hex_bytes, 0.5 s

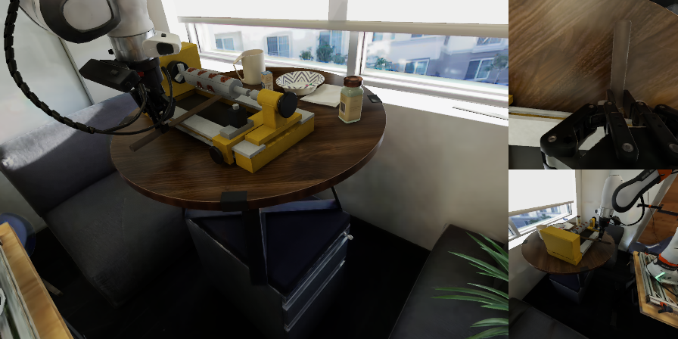R -260 308 610, -5 100 6, -81 -7 58, 19. Camera 370, -7 60 79, 99 11 0

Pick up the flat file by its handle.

7F489782C8207C1A6AFFF
